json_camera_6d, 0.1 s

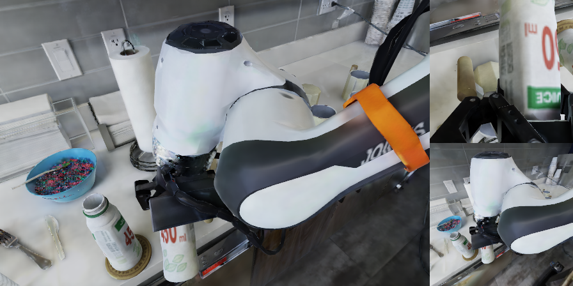R -81 126 470, -21 66 72, -93 10 -36, 55. Camera 521, -5 -76 -65
{"arm": {"position": [-0.081, 0.126, 0.470], "rotation": [0.308, 0.747, -0.589, -0.928, 0.099, -0.360], "gripper": 0.055}}

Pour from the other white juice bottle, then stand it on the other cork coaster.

{"arm": {"position": [-0.025, 0.093, 0.451], "rotation": [0.395, 0.789, -0.470, -0.892, 0.208, -0.401], "gripper": 0.015}}
